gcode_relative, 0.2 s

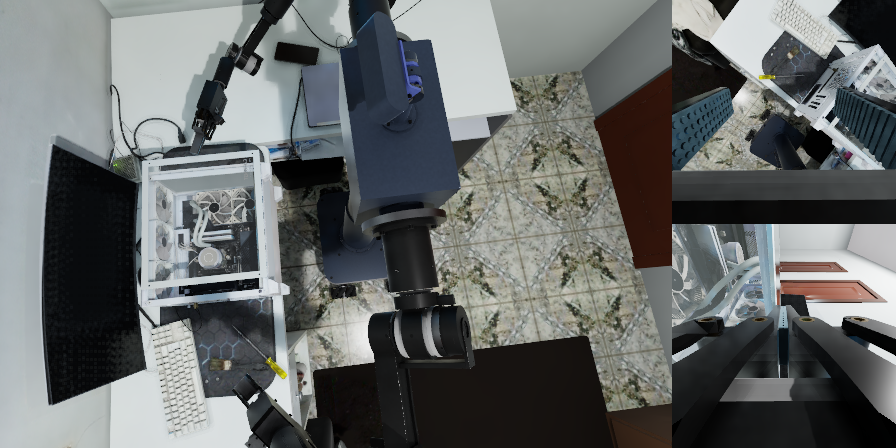R 515 -168 270, 36 93 1, -1 -1 100, 0. L 303 492 541, 30 -2 -95, 60 -77 21, 84. Camera 152 318 1271, -2 -21 -98, -99 12 0

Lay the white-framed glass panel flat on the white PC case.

T1 G91 G1 X0.3 Y6.5 Z0.0
